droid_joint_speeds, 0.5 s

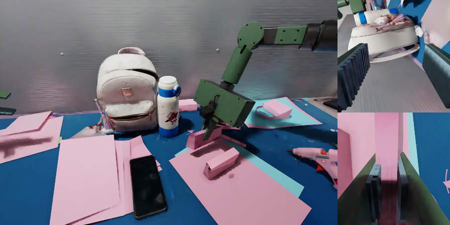R joints 32 74 -19 -84 139 76 -61, 468 -107 83, -17 28 -94, 87 50 0, 11. L joints -66 -3 49 -98 26 -76 -16, 486 457 186, 25 -91 -34, 5 36 -93, 53. Torso joints 386. Base. Head 0 34. Camera 137 1 394, 82 0 -57, 0 -100 0

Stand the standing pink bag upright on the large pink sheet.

[0.02, -0.02, 0.00, -0.13, 0.01, -0.07, 0.05, 0.93, 0.00, 0.00, 0.00, 0.00, 0.00, 0.00, 0.00, 0.39, 0.000, 0.000, 0.000, 0.000, 0.00, 0.00]
